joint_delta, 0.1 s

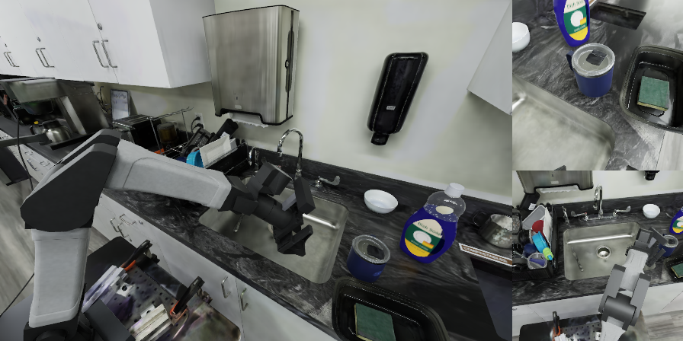R joints -31 116 81 -6 22 21, 419 -313 282, 40 -68 -62, -88 -48 -4, 66. Camera 73 -404 721, 72 46 -52, 52 -85 -3

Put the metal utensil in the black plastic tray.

R531455443537449441491
